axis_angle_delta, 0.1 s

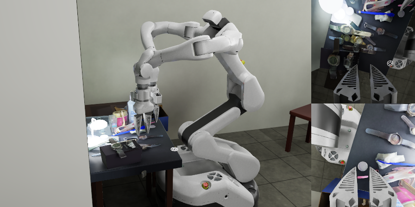R 330 -166 43, 0 0 -100, 98 18 0, 45. L 504 186 147, 1 -1 -100, -97 -23 -1, 44. Camera 973 1691 877, -32 -88 -34, -94 34 0

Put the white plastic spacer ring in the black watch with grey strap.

right position: 0.0 0.0 0.0; gripper: 4.7
left position: -2.5 0.2 -0.3; rotation: 0.13 0.11 0.99 2.4; gripper: 4.6
